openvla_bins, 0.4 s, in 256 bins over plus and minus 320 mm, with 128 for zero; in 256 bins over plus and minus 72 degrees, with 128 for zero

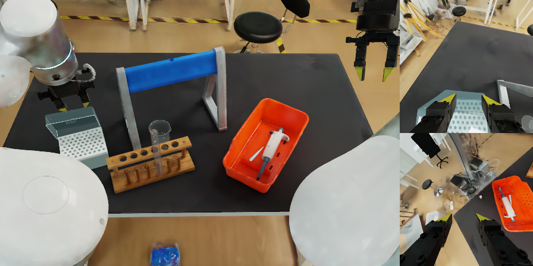R 411 -133 802, 0 97 23, -76 -15 63, 46. L -350 -77 947, -12 37 92, 94 -26 23, 43. Camera 856, 2 -63 -78

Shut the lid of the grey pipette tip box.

128 128 128 128 128 128 131 131 136 124 128 128 128 125
